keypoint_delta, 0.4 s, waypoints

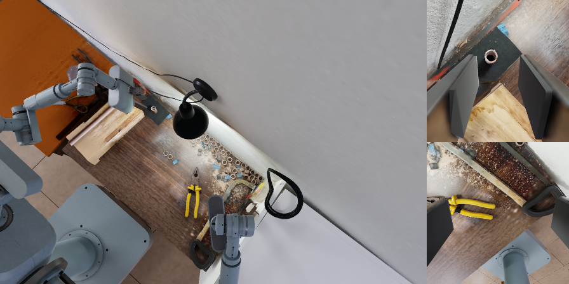R 26 1133 -34, -2 100 -1, 11 0 -99, 88. L -265 1240 429, 40 91 -5, 7 -8 -99, 34. Camera 1382, 2 98 21, 100 -2 0

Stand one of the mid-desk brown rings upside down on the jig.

R500500500500500500500500500 L458481515506475451557472452
